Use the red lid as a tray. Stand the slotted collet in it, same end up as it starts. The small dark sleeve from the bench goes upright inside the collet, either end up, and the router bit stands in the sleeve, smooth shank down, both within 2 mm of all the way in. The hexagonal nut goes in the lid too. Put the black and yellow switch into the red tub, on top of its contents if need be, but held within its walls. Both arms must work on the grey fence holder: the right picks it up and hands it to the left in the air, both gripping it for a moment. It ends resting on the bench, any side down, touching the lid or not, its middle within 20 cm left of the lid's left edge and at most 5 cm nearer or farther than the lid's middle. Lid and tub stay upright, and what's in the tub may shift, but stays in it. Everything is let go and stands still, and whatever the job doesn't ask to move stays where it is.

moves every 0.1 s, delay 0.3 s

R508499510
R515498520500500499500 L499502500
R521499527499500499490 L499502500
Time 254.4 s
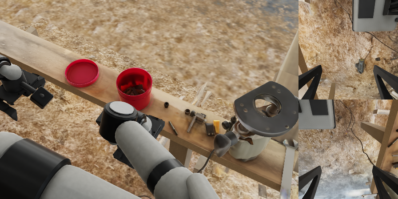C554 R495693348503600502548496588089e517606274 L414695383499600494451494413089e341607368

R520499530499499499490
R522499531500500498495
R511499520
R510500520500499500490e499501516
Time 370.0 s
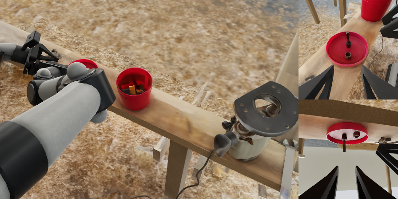C554 R436706427525562575405501531029e473619340 L422715441588548502503499400047e353670355

done
